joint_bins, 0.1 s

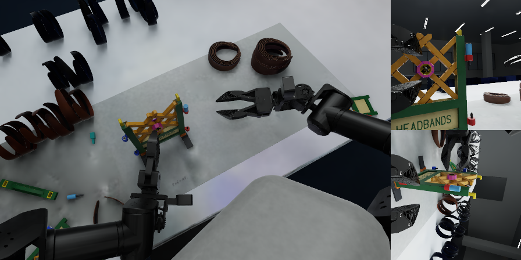R joints -17 -62 47 -81 -49 -33 44, 456 -211 189, 43 89 -18, 90 -41 14, 32. L joints -72 32 -129 -118 18 60 70, 455 17 184, 87 -50 2, 4 3 -100, 44. Camera 165 21 872, 34 -17 -93, -44 -90 0

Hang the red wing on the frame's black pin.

128 128 128 128 128 128 128 89 131 131 130 126 121 130 124 121
